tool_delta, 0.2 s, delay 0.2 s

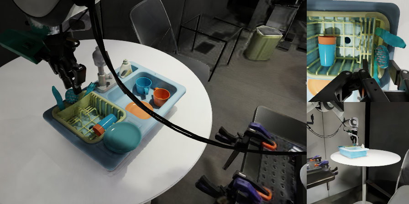R -196 370 427, 7 100 -4, -81 8 58, 33. Camera 524, 6 69 72, 100 -9 0

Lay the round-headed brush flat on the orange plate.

R504509517497501500501
